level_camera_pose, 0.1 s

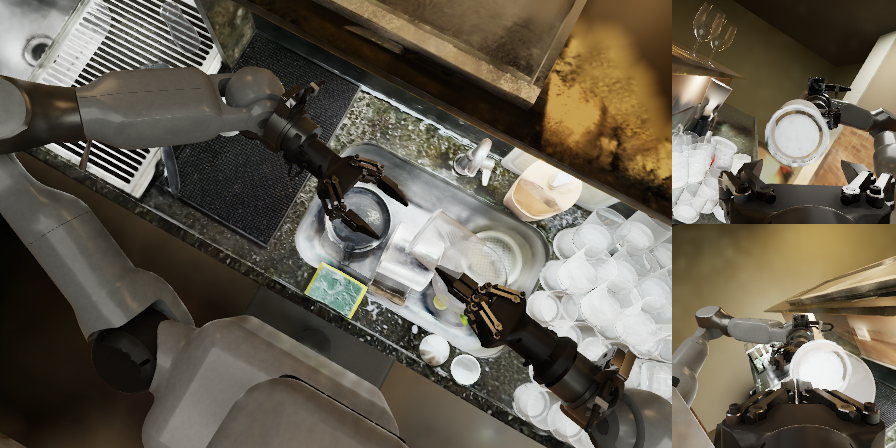R 147 649 38, -76 14 64, 63 42 65, 5. L 83 690 118, 76 -4 -65, -58 -50 -65, 88. Camera 1103, 0 99 16, 100 0 0
R537662260424514564563542565005 L521672280576496435442450435088

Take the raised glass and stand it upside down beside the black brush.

R534659261424508565562542566000 L524670276575491434440450438089
